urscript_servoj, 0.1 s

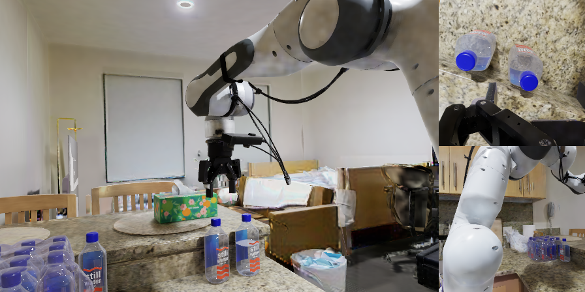R joints -10 16 -7 -90 3 106 -17, 623 -175 250, -1 0 -100, 0 100 0, 88. Camera 25 405 381, 72 -70 2, -69 -72 -3
servoj([-0.1706, 0.2815, -0.1288, -1.5668, 0.0459, 1.8483, -0.2990])
rq_move(0)

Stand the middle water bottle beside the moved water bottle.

servoj([-0.1702, 0.2767, -0.1284, -1.5739, 0.0465, 1.8568, -0.3000])
